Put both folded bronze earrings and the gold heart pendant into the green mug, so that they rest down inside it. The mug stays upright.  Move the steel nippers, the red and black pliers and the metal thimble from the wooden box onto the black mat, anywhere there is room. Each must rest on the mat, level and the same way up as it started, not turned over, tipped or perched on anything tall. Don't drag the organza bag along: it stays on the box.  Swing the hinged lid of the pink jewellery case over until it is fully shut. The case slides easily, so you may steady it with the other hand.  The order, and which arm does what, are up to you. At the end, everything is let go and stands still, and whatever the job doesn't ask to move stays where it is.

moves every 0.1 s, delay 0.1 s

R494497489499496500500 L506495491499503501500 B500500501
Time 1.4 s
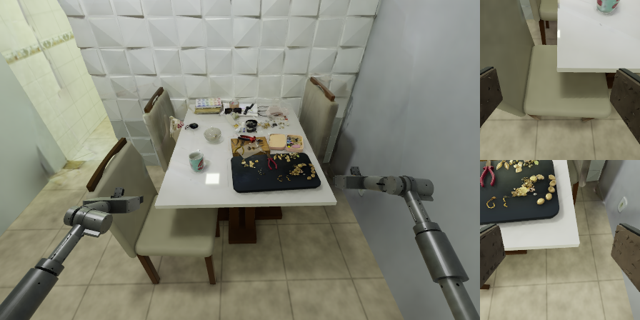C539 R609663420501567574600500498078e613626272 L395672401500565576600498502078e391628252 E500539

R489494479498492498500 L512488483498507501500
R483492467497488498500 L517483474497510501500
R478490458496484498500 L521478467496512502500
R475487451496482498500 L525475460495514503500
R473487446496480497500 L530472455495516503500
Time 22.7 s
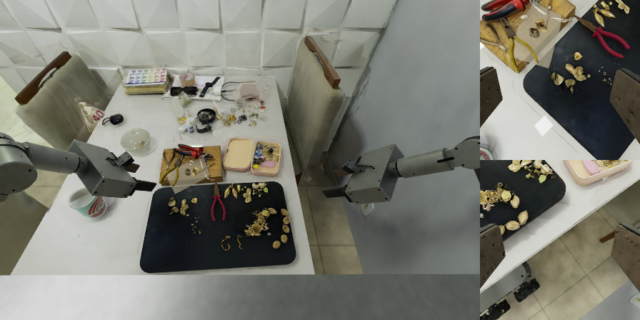C552 R564641341453582533557500582078e633621242 L432632339538584539572500431078e367622246 E500551

Re500502503 Le501502503
Re500502503 Le501502503
Re500502503 Le500502503
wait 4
L501508502497495501460
L502515503494490502460
L503522504491485503480
L504527505489481503500
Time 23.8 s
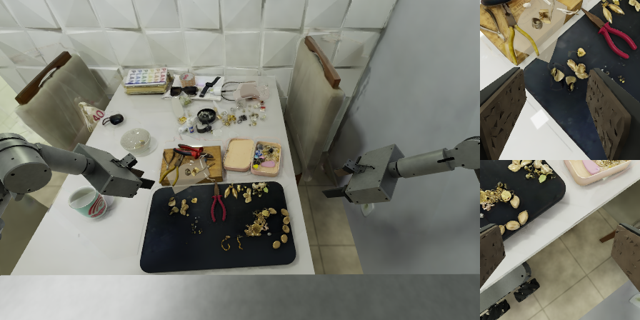C552 R564641341453582533557500582078e633621242 L432637340532587537579497439042e371623248 E500551

L506531506488479504500
L506533506487478504500
L507532506486478504500
L507532506486478504500
L507532507487478503500
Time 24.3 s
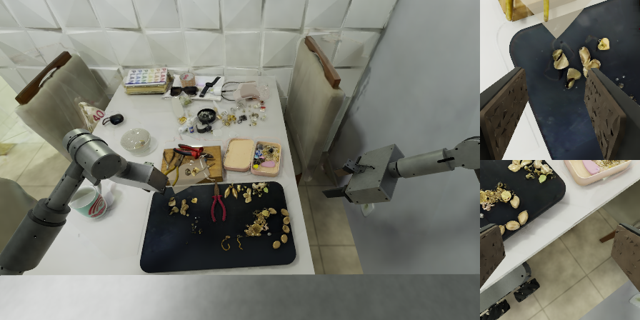C552 R564641341453582533557500582078e633621242 L435655342512597523597493479040e386626257 E500551

L507531506487478503500
L506527505489481503500
L505523506491485503500
L504516504493489502500
L504511503495492502500
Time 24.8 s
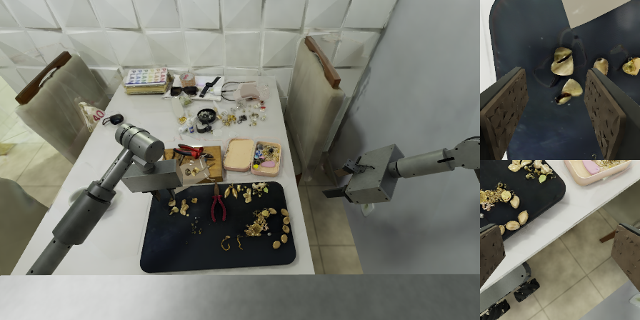C552 R564641341453582533557500582078e633621242 L437670345501600504599498515040e399626266 E500551

L502508502497495501500
L501505501498497500500e495499507
L501502500e493499505
hold
hold
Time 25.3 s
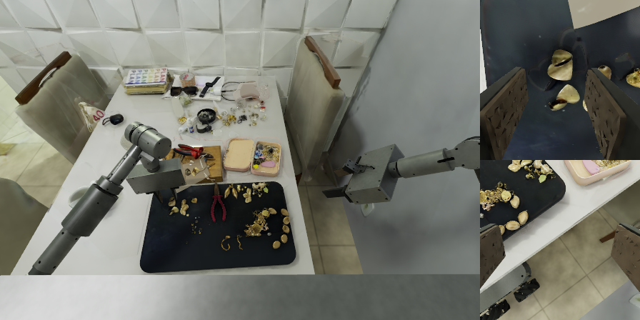C552 R564641341453582533557500582078e633621242 L438673345500600499597500523040e400626269 E500551

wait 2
L501510501
L501519502500502500500
L500518500
L500514499
L500510500
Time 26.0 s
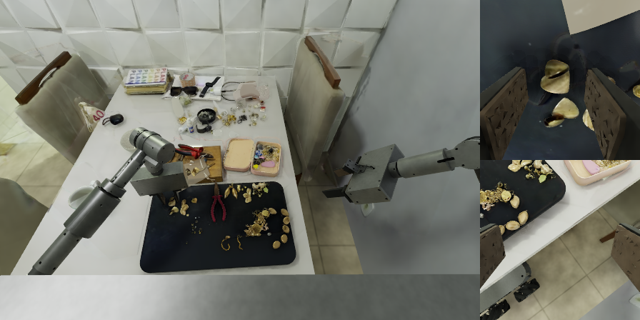C552 R564641341453582533557500582078e633621242 L438678346500600500598500521040e400626268 E500551

L500508500
L500506500e493500501
L500505500e492500502
L499503500
hold
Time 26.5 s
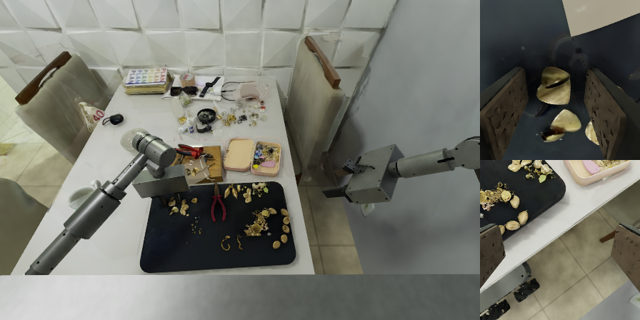C552 R564641341453582533557500582078e633621242 L439681346500600500598500521040e398626268 E500551

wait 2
L500501499500500500495
L500501500500500500495
L500500500500500500490
L501500500500500500490
L500501500500500500490
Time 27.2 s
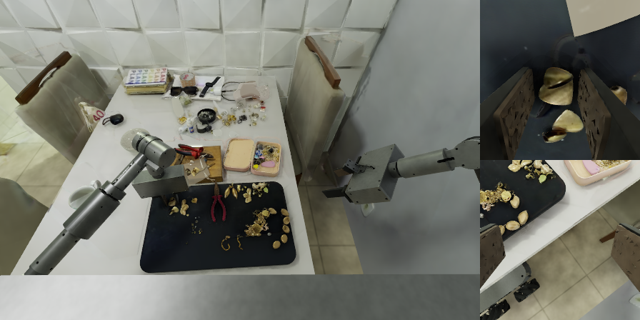C552 R564641341453582533557500582078e633621242 L438681346500600500598500521029e398626268 E500551

L500501500500500500490
L500500500500500500490
L500500500500500500490
L500501500500500500495
L500501500500500500495
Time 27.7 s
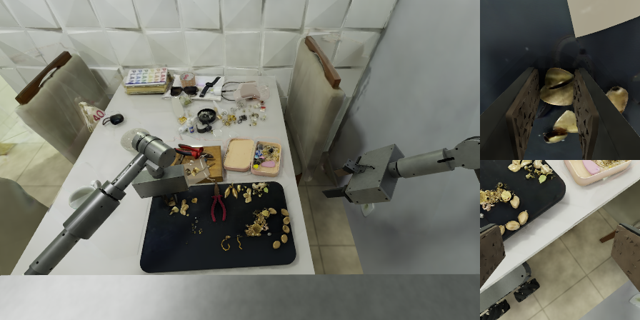C552 R564641341453582533557500582078e633621242 L438681346499600500598501521023e398626269 E500551

L500500500500500500495
L500500500500500500505
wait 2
L499488500
L499476500
L485468499
L473463499
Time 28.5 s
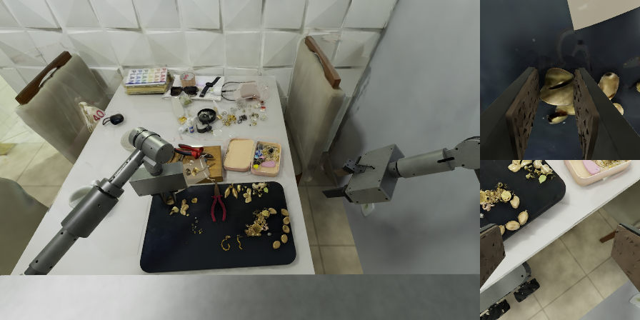C552 R564641341453582533557500582078e633621242 L437675345500600499598500521023e397626269 E500551

L462461499
L457459499
L448465499501499501500
L443473498
L440485498502500501500
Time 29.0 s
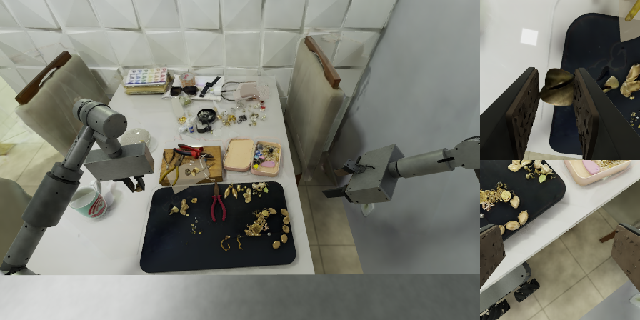C552 R564641341453582533557500582078e633621242 L415655345500600500598500521023e387624272 E500551

L438495497503500501500
L439499496
L440501496502499500500
L450504497
L461506497
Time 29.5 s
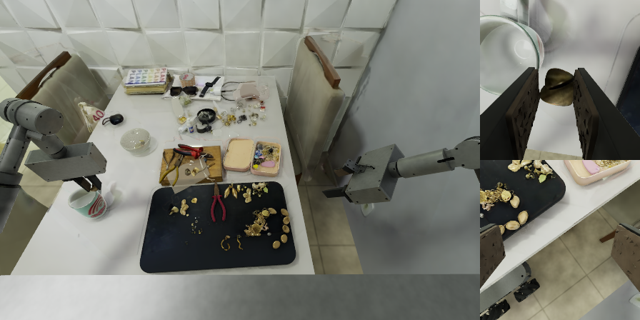C552 R564641341453582533557500582078e633621242 L383652343499600504598500521023e370622264 E500551

L474507498
L483508498
L490506499
L493504499
L497502500
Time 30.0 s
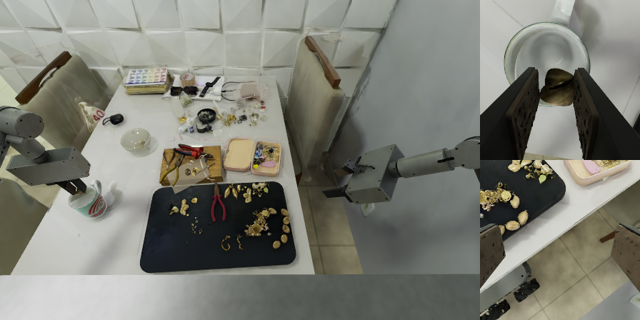C552 R564641341453582533557500582078e633621242 L373655342499600504598500521023e365621259 E500552

hold
hold
hold
L498513501
L496525503
L498535500
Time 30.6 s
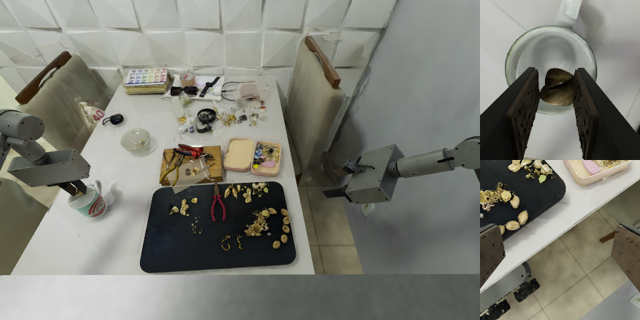C552 R564641341453582533557500582078e633621242 L371659343499600505598500521023e364621258 E500552

L500541498
L500536498
L500528499
L500520499
L500514499
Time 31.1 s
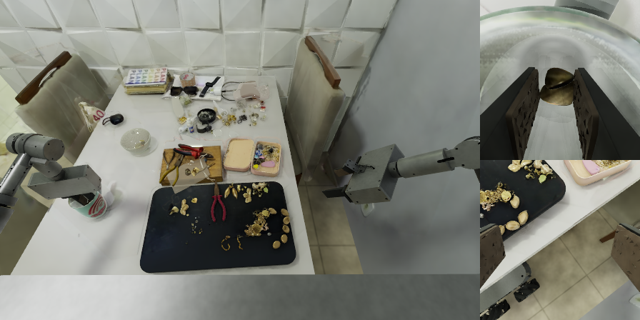C552 R564641341453582533557500582078e633621242 L371676343499600505598500521023e366622252 E500552

L500509500
L500507499
L500503500
hold
hold
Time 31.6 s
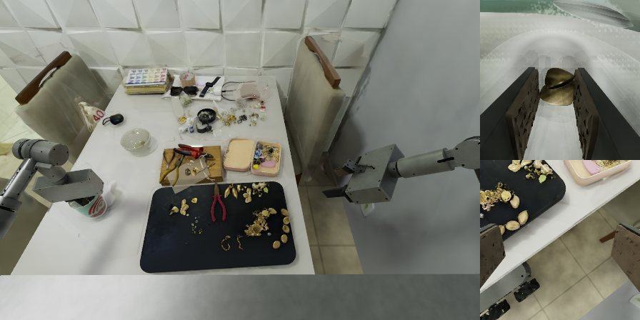C552 R564641341453582533557500582078e633621242 L371680343499600504598500521023e367622251 E500552

hold
L500501500501500501514
L500501500501500501506
hold
hold
hold
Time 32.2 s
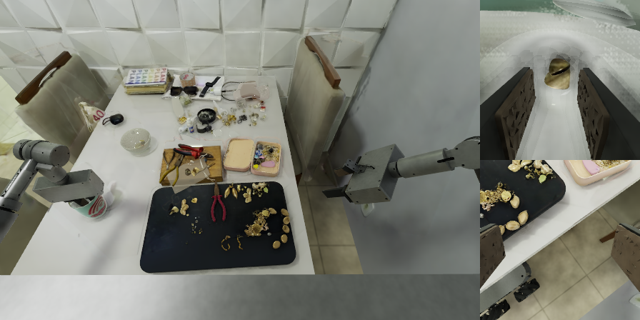C552 R564641341453582533557500582078e633621242 L371680343498600505598501521029e367622251 E500552

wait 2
L500488500
L500476500
L500472500
L500470501
L500469501
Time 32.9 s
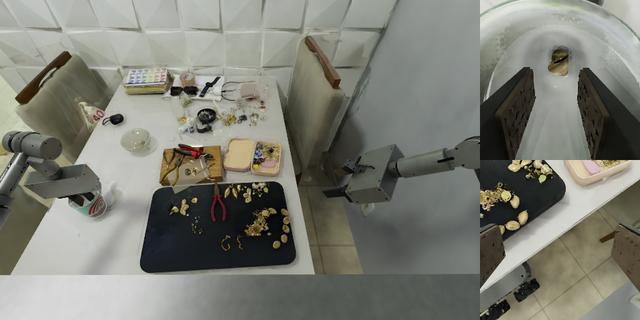C552 R564641341453582533557500582078e633621242 L371671342498600505598501521029e366622253 E500552

L500469501
L503464500
L506459501
L514474501500513500500
L522492500500525500500
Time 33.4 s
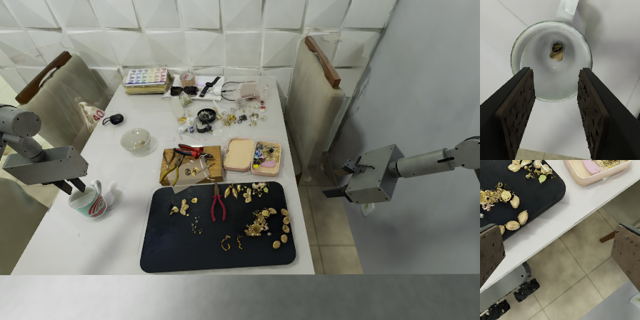C552 R564641341453582533557500582078e633621242 L373652342498600505598501517029e364620260 E500552

L527501498499528501500
L530505498499528501500
L530505498500528500500
L531505498500528501500
L531506498499528501500
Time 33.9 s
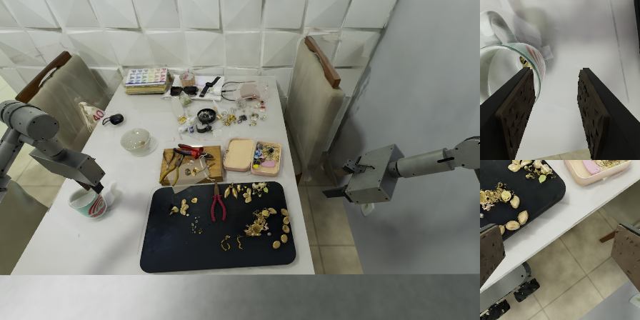C552 R564641341453582533557500582078e633621242 L388652342500600504594501465029e361618264 E500552

L531506498499528501500
L531505498500528501500
L531505498500528500500
L530505498499528500500
L531505498499528501500
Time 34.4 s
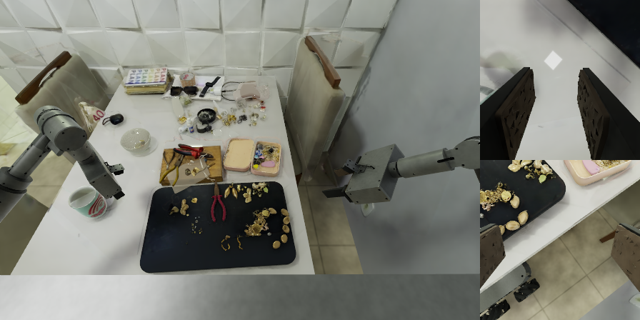C552 R564641341453582533557500582078e633621242 L405655340501600503562501421029e360616269 E500552

L532505499500528501500
L531505499500528501500
L531505498500529501500
L532505498499529500500
L531505499499528500500
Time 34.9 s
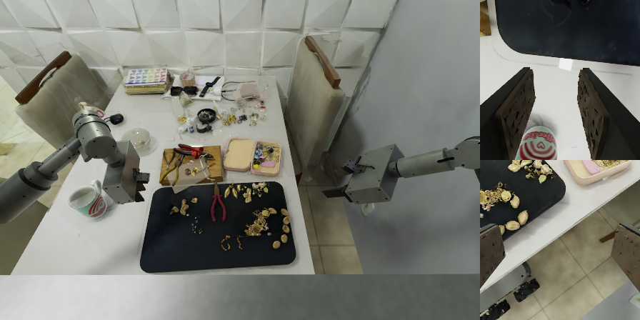C552 R564641341453582533557500582078e633621242 L422658340501600501511501401029e362614279 E500552

L531506499500528501500
L529507498500527501500
L527508498500526501500
L520515499500517500500
L513522500500509500500
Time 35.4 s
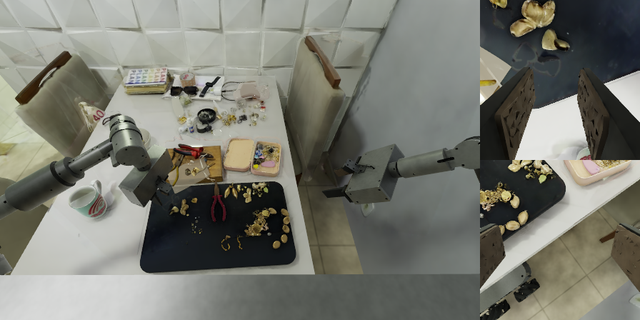C552 R564641341453582533557500582078e633621242 L437662339500600500462500408029e366611289 E500552

L506521500500504500500
L502518499
L500512499
L500508500
L500504500
